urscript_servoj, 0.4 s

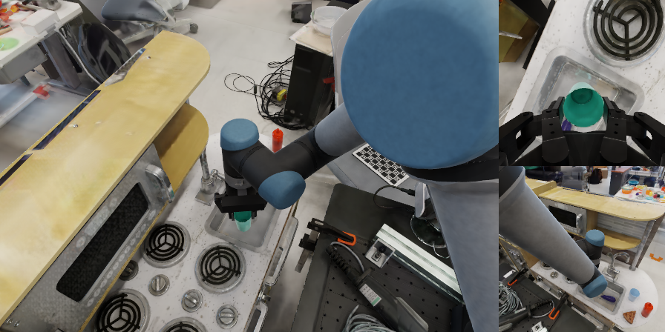R joints -207 -47 111 -151 -88 213, 552 -118 80, -4 6 -100, 87 50 0, 44. Camera 367 231 803, 26 -55 -79, -90 -43 0
servoj([-3.6063, -0.8241, 1.9420, -2.6319, -1.5360, 3.7231])
rq_move(123)

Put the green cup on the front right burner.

servoj([-3.5924, -0.8689, 1.9465, -2.5911, -1.5352, 3.7370])
rq_move(244)
